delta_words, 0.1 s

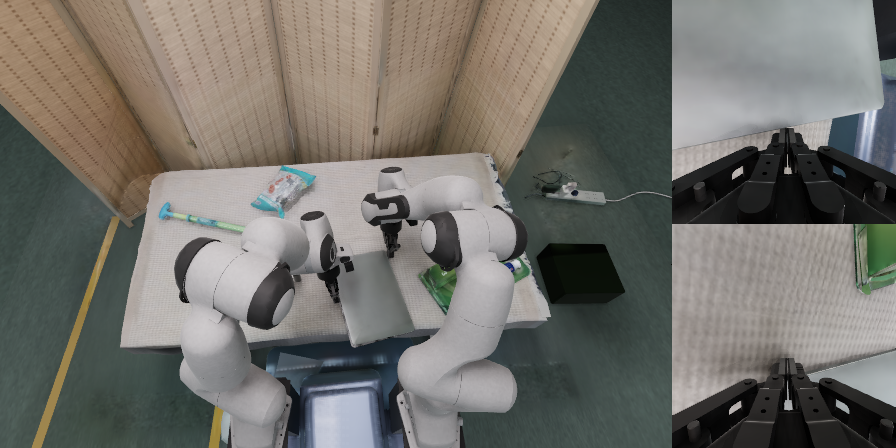R 171 1232 629, 5 90 -43, 24 -43 -87, 1. L -26 1196 448, 18 90 -41, 17 -44 -88, 1. Camera 1254, -2 85 52, 100 2 0

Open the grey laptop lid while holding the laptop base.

R left 6 down 1 near 2 tipaway 0 close 1 L right 23 up 46 away 8 tipaway 3 tipright 7 close 1
